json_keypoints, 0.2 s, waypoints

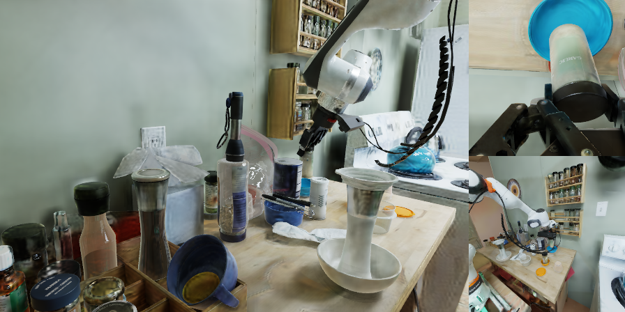R 633 -175 147, 45 3 -89, -9 100 -1, 50. Camera 110 716 339, 68 -71 -21, -72 -69 2
{"arm": {"points": [578.4, -178.6, 254.3, 636.2, -209.9, 147.9, 629.8, -140.1, 147.0]}}

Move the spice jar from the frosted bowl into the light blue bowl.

{"arm": {"points": [580.8, -178.2, 253.7, 636.0, -188.8, 146.6, 633.3, -158.6, 146.5]}}
